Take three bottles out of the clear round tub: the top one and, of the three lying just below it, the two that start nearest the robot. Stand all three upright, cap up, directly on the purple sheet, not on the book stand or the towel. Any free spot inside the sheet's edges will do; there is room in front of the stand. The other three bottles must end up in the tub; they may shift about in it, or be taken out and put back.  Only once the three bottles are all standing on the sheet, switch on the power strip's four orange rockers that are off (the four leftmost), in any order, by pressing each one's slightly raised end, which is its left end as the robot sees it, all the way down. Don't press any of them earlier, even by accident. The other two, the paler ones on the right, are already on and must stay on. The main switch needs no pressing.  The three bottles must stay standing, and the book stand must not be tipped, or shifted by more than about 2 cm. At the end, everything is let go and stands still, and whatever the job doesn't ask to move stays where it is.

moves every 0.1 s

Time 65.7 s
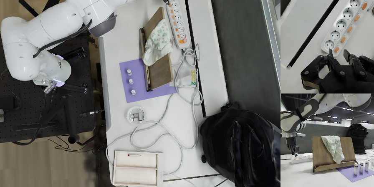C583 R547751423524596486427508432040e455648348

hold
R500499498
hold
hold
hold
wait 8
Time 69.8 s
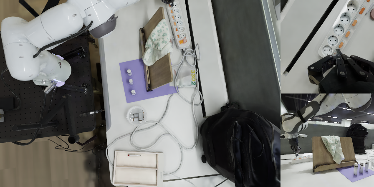C583 R549753417522596483426505433000e456649348

R504511482496499503500
R501514491497498502500
R499517497498498502500
R498520500499498501500
R499521501
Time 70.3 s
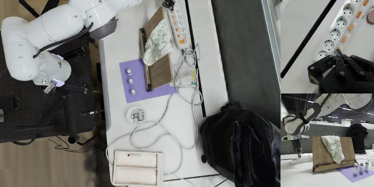C583 R549757413520596481426502433000e456650346

R500522502
R501521504
R502521505
R504503505
R507486504
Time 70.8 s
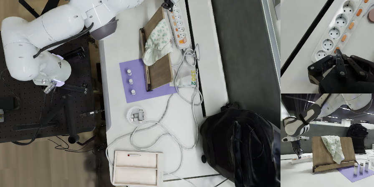C583 R548758413519596481426502433000e456650346

R507483501499498500500
R507480499
R508485485497499503500
R509492473495499505500
R509501470495499506500
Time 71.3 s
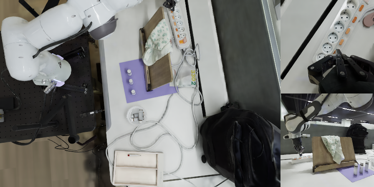C583 R550753409518596479425500434000e456648345

R509506472496499505500
R507511483497498503500
R504515493498498502500
R501518500499498502500
R500520503499498502500
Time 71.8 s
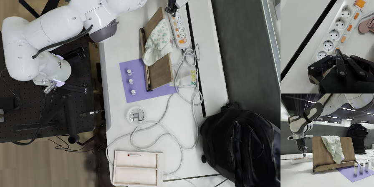C583 R551755402515596477425496434000e457648343

R500521504
R502522504
R503521505
R504521505
R506504505
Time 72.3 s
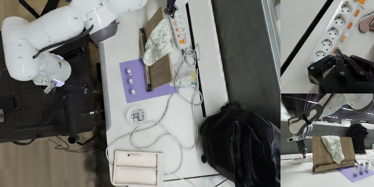C583 R550758402514596476425495434000e457650344

R508487506
R509483503
R509481500
R509486487498498503500
R509492473497498506500
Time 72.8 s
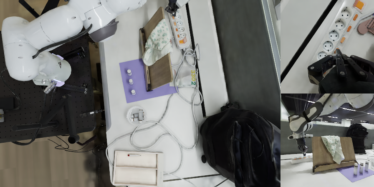C583 R552753401514596477425495434000e457648343

R509501470497498507500
R509506473497499506500
R506511484498498504500
R504515495499498503500
R502519502499498502500
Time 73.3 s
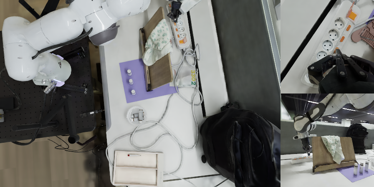C583 R553754392509596474425490435000e458648340

R502521504
R502522504
R504522504
R505521505
R506521505
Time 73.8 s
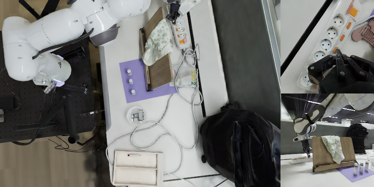C583 R552758392508596473425488435000e458650341

R508502506
R510482506
R506481520497495494500
R500482533493491488500
R492488542489489483500
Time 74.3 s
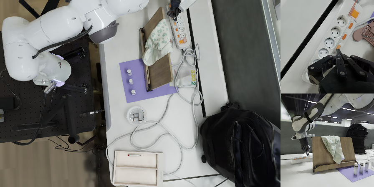C583 R553753397514595472427491432000e457648344

R485493545487488480500
R478496540487489479500
R474494533488490479500
R468492523489491480500
R464490517490491482500
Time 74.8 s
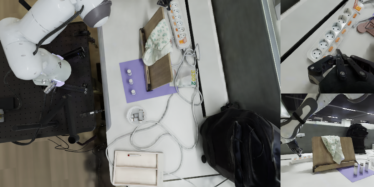C583 R542753412538584462434496425000e450641355

R470490510493493486500
R467490506494493488500
R464490504495494488500
R462490504496493489500
R471491505497494491500
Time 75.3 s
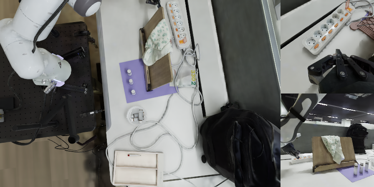C583 R529751413550575458438497421000e443632359

R474491506498495492500
R479491506498495492500
R481492506498495493500
R483493507498495493500
R486493508499496494500
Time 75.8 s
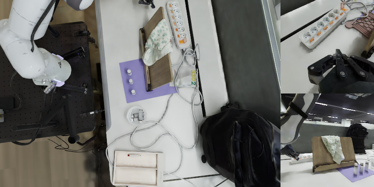C583 R520750413555572457441498420000e439627360

R489493509499496494500
R491493509499497494500
R492493509499497494500
R493493509499497494500
R493493509498497494500
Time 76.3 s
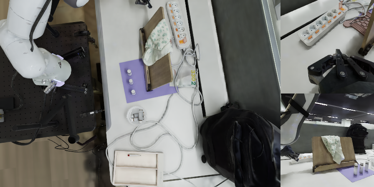C583 R516750413558570458442499419000e437625361

R496492509498497495500
R498493510499497495500
R501493510499497496500
R502493509499498496500
R503494510499498496500
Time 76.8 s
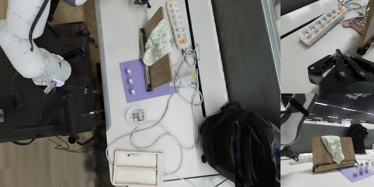C583 R514749412558569457442499418000e436624361

R502494510499498496500
R502495510500498497500
R502496508
R503498505
R503500502
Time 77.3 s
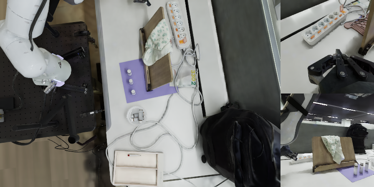C583 R514748415561567458444500417000e435624362

R503501500
R502502500
R501502501
R500503501
R500503501
R499503501
R499503501
R499503501
R499503501
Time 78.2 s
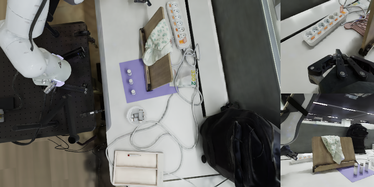C583 R515747415561567458444500417000e435624362

R500502501
hold
hold
hold
hold
hold
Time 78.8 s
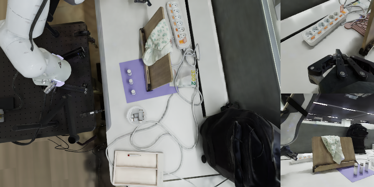C583 R515748415561567458444500417000e435624362

R499501500500500500540
R499501500500500500540
R499501500500500500540
R500500500500500500540
R500499500500500500540
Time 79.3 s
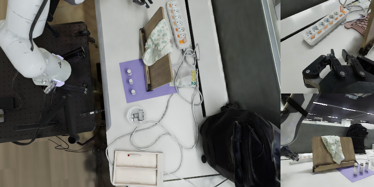C583 R515748415561567458444500417035e435624362

R500499500500500500540
R500499500500500500540
R500500500500500500531
R500500499500500500522
R500500499500500500513
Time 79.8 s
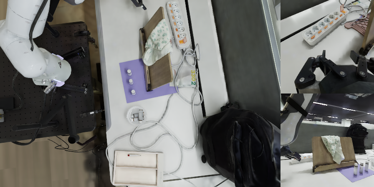C583 R515748415561567458444500417078e435624362

hold
hold
hold
hold
hold
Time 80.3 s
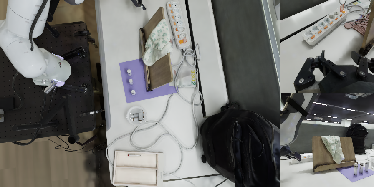C583 R515748415561567458444500417080e435624362

hold
hold
hold
hold
hold
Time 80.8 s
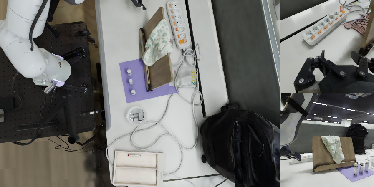C583 R515748415561567458444500417080e435624362

hold
hold
hold
hold
hold
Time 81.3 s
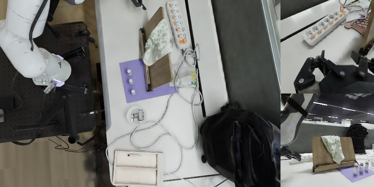C583 R515748415561567458444500417080e435624362

done
